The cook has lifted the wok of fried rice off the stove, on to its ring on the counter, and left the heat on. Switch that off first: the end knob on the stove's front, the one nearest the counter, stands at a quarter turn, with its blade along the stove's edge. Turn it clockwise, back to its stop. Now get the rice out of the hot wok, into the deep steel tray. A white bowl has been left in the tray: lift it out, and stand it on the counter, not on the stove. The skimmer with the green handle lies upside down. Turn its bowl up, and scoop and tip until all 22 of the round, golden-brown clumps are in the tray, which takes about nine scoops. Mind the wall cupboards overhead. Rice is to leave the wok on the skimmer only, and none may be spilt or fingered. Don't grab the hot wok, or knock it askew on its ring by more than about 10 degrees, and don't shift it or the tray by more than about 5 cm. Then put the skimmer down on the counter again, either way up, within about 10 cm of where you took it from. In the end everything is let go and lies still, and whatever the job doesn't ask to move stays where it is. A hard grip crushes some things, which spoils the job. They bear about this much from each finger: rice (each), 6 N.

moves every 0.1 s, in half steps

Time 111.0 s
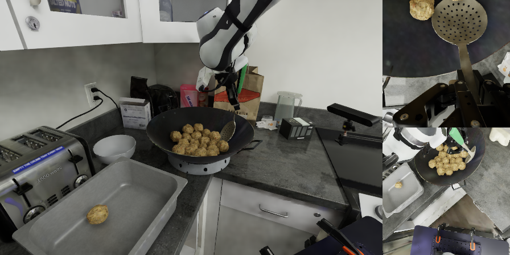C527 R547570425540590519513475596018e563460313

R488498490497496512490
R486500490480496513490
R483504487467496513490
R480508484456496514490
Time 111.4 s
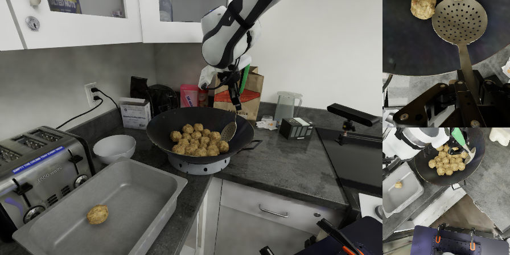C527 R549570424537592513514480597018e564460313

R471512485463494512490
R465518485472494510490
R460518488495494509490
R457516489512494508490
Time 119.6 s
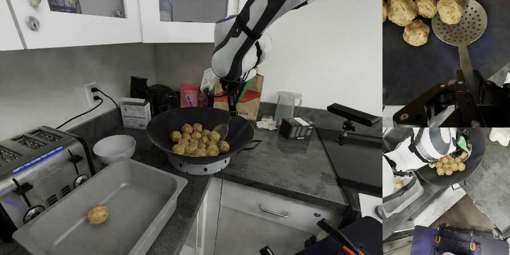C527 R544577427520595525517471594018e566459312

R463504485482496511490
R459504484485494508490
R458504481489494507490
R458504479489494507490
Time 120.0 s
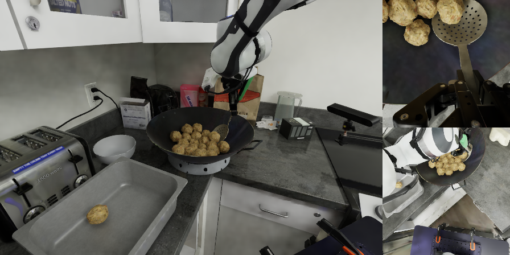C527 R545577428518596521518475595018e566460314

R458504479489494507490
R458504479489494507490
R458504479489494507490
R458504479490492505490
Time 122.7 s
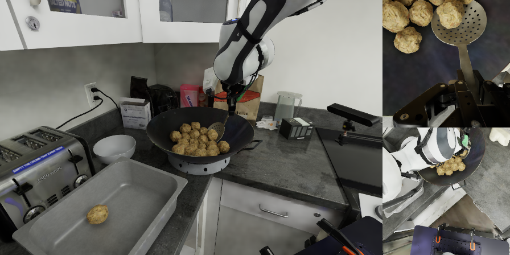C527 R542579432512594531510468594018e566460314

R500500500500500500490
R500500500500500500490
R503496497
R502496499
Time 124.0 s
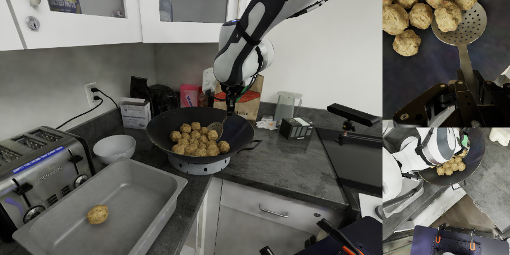C527 R541579432512594532508467594018e565460314

R463488514513486498490
R461490513512488501490
R459494513511488505490
R458498506508488509490
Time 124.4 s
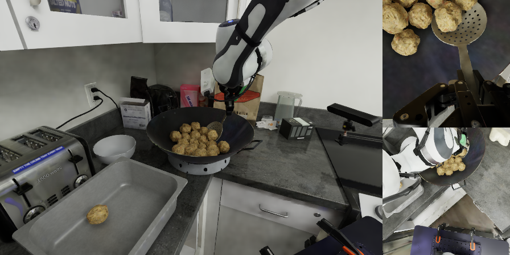C527 R540579432513593534504466594018e565460314

R458500500503488511490
R456502495499490512490
R455504489496490513490
R455506489494492515490
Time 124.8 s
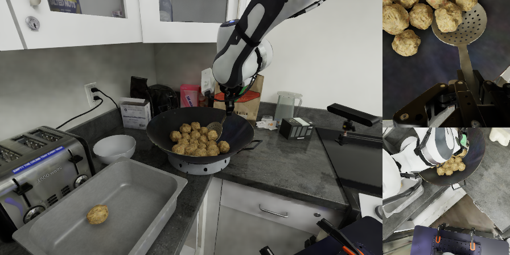C527 R540579432512594533505466594018e565461314

R454506486493492517490
R458508488489496522490
R460510486486500525490
R465510485483506530490
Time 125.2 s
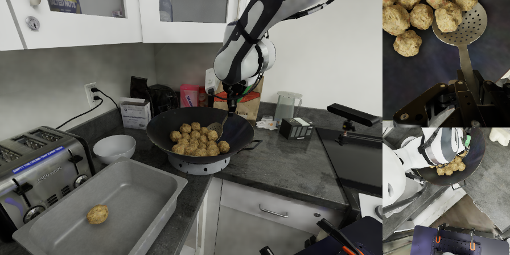C527 R543580433506596529510471595018e566461316

R469510487480512534490
R462506487482510534490
R458500488482506532490
R449494489485500529490
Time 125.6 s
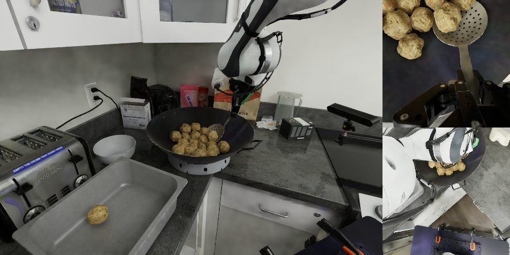C527 R546582433497597522520479596018e569461318

R445486490487494530490
R442480491488492534490
R442474493487490538490
R441470495486488542490
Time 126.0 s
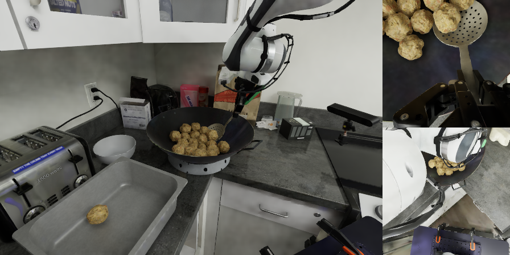C527 R548582434487597518523485596017e571462320

R441466495484486545490
R443462496484486547490
R447462497484486547490
R444454498488488542490
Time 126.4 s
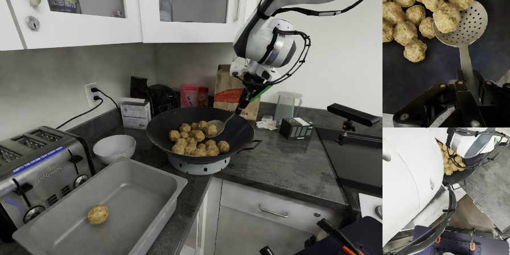C527 R550579435471595512523494597017e575462321

R442450499490488535490
R436454483489488530490
R439458467490488526490
R443474446488486526490
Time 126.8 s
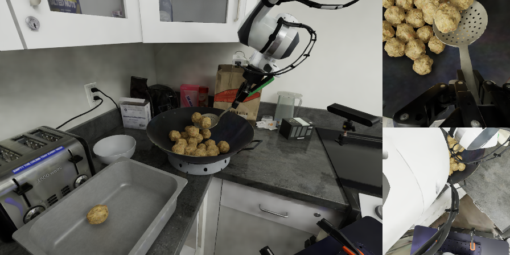C527 R544572434459591507520501598017e577462321

R453488434488486526490
R469498437491488522490
R488498457495494517490
R496494463497496516490
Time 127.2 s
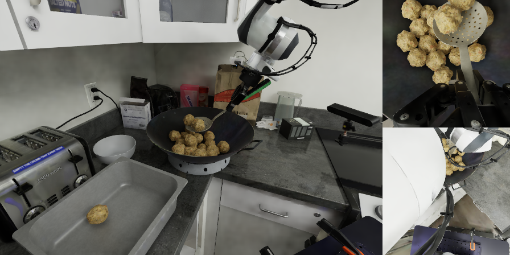C527 R538573426452588499513508599017e577461320

R497490468497498516490
R495488469498498514490
R496488472498498514490
R495486474500498513490
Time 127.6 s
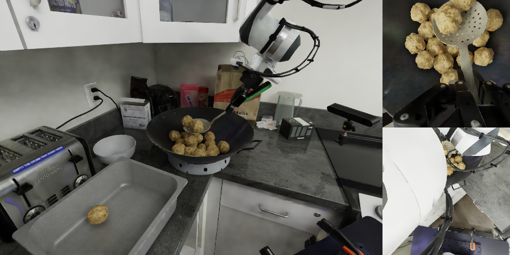C527 R537574423449586496512511599017e578461320

R497486476500498513490
R497488476500498513490
R498488479499498512490
R501488484499500510490
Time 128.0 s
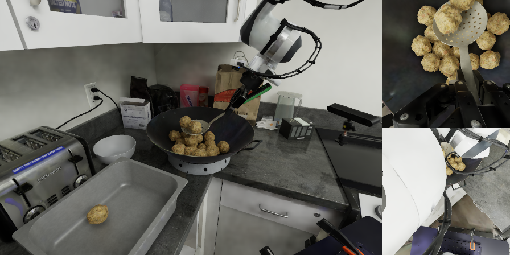C527 R535574420446584494509513599017e578460319

R503486490502500509490
R504486495502502509490
R504484495502502509490
R506486495502502509490
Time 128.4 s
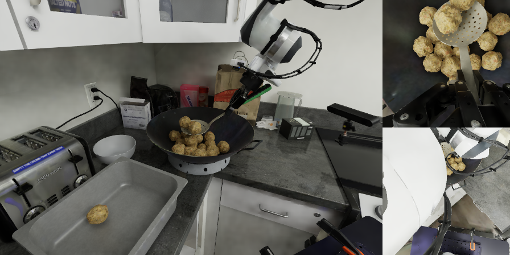C527 R535574419446584494509513599017e578460319

R506486495502502507490
R507488496502502507490
R505490497
R501494498
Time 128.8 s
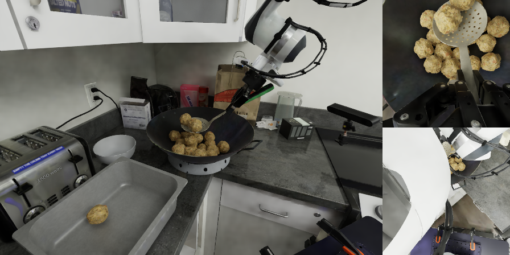C527 R536572419443582495510513599017e580459318

hold
R496502499
R498504501
R499504502
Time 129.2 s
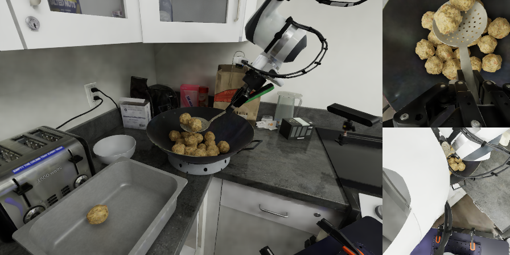C527 R536572418443582495509513599017e580459317

R501504504
R501502504
R501502504
R501502504
R501502504
R501502504
R501502504
R501502504
R501502504
R501502504
R501502504
R501502504
R501502504
R499502504
R499502504
R499502504
R499502504
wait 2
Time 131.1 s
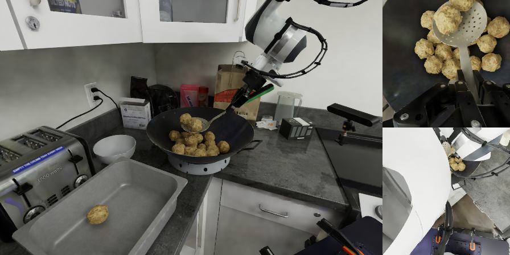C527 R536572419443582495509513599017e580459318

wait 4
R497496497493498504490
R493494494486494511490
R486484483481490513490
R480474475479486515490
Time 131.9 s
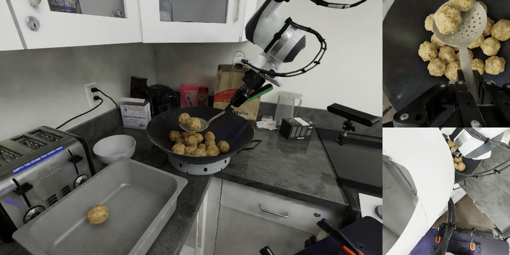C527 R535572418440580490507517598017e580460319

R466464459484478512490
R456458443487474509490
R453458434490472505490
R449468420493468502490
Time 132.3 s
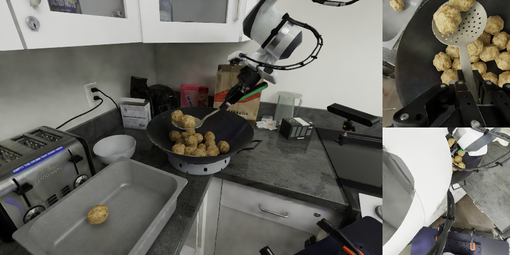C527 R528567413438576480496523597017e579460320

R448476407496466501490
R452480402498464499490
R458492396498466499490
R464502389499466498490
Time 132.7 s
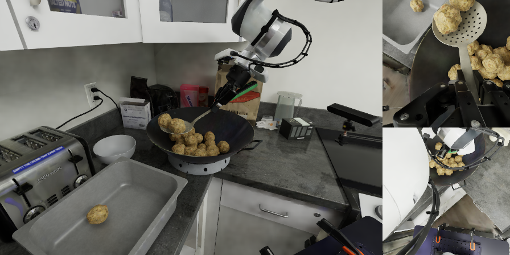C527 R519566405440575472484523596017e577460318

R469508387499468498490
R472516383499470498490
R476520384499470498490
R480522386501472498490
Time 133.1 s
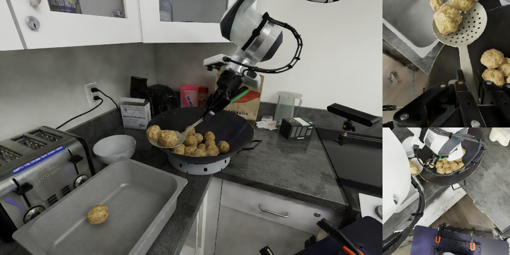C527 R510569390445574462470524592017e575458315

R481526388501474496490
R483528389504474495490
R484528393504476495490
R486528394502476492490
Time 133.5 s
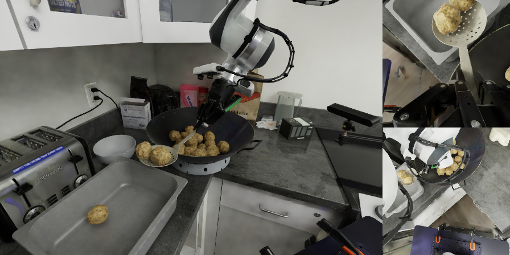C527 R504574377449574456460525588017e573458312

R486528394501476490490
R492524406501480488490
R496522422494482484490
R499520433490484478490
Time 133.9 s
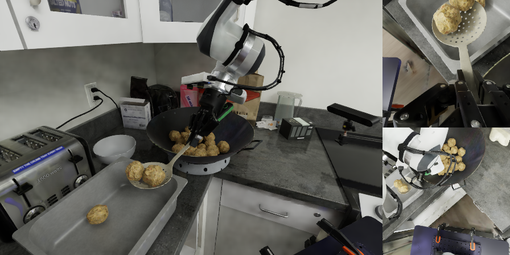C527 R500578365457575450453529584017e571457311

R499520448483490472490
R497522453476492468490
R494520463470496466490
R494520471467500465490
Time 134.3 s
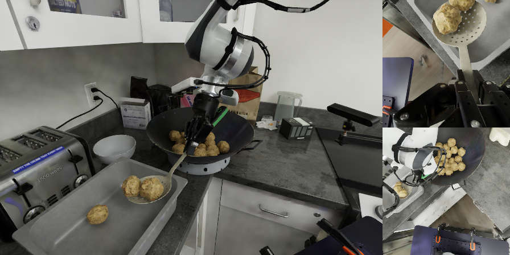C527 R498581360466576444456540580017e568459312

R497518480467506465490
R501514484466510467490
R502510486466512467490
R504506487467514465490
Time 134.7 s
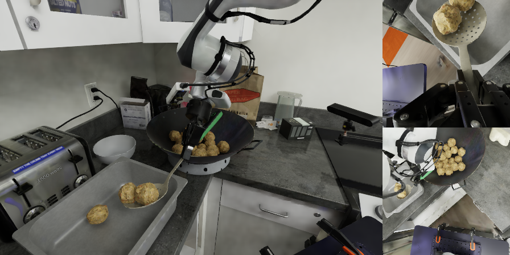C527 R496584357473570434471559575017e564464319

R504502487468516466490
R504498487468516466490
R503492484471518464490
R501486484471518464490
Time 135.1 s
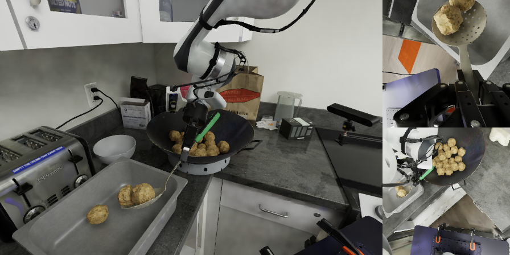C527 R494585356475565428489572569017e561468324

R498482485473518465490
R494476484472520467490
R492474485472520467490
R487472486470522466490
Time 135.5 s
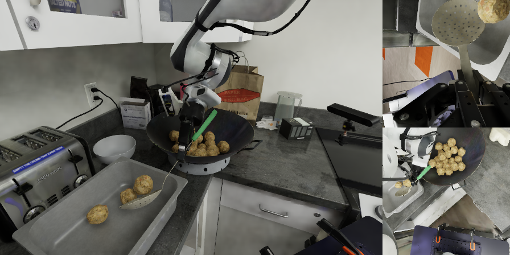C527 R492583355477561424509579560017e559470325

R487470486470522466490
R487470486471522464490
R486464485471520464490
R486458485471520464490
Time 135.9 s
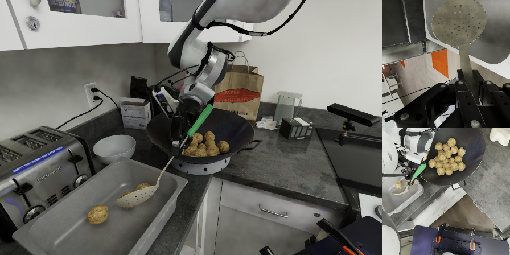C527 R489578353477555420529583548017e558471327

R485446487471516464490
R485434487468516466490
R490436491471512471490e500512515
R493440494474508476490
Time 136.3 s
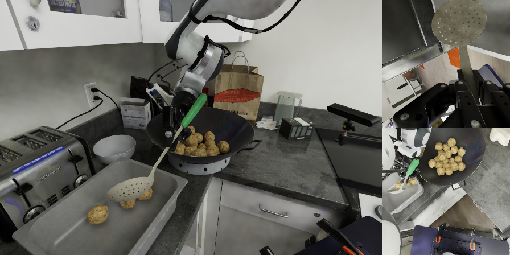C527 R486570352478548415545582535017e557472327

R499460496482504482490
R503476497486502490490
R506488495489500495490
R508492494490500497490
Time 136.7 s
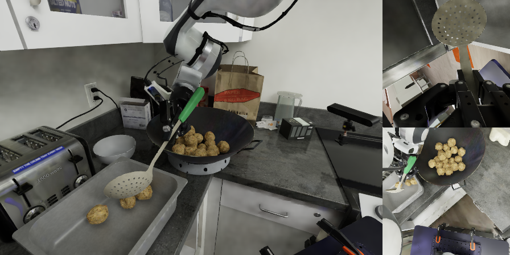C527 R485567352478547414550581531017e557473328

R508494494490500497490
R508492494492500498490
R507492498494500498490
R504494499
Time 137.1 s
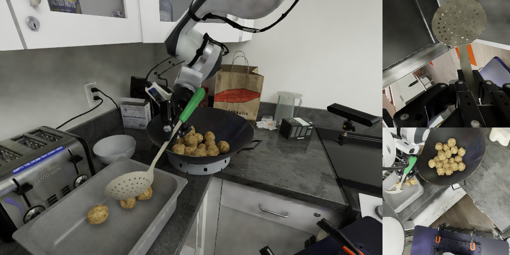C527 R486566352479544413551581529017e557473329

R502496499
hold
hold
hold
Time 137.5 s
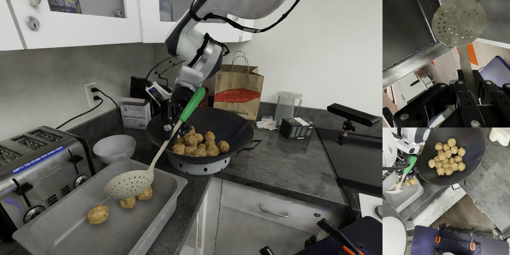C527 R486566352479544413551582528017e557473329

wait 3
R537476515511502497490
R572452532521506494490
R600426550532508491490
R616404559539510489490
